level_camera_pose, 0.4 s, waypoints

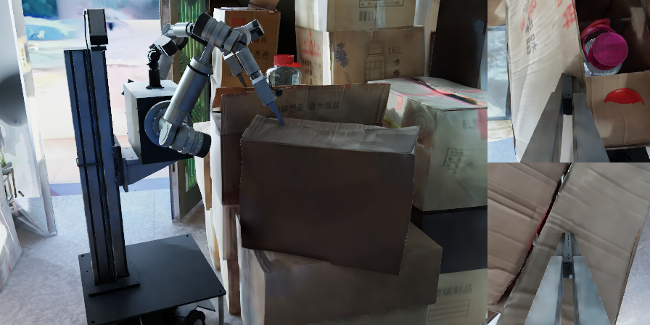R 128 417 1550, 50 87 2, 4 0 -100, 0. L 16 402 2008, 48 88 5, 9 0 -100, 0. Camera 1395, 0 34 94, 100 0 0
R532604638550587502504500400000 L504601752548588505509500400000

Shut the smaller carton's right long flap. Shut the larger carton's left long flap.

R533606640550587501504499400000 L506617743548588503505501400000
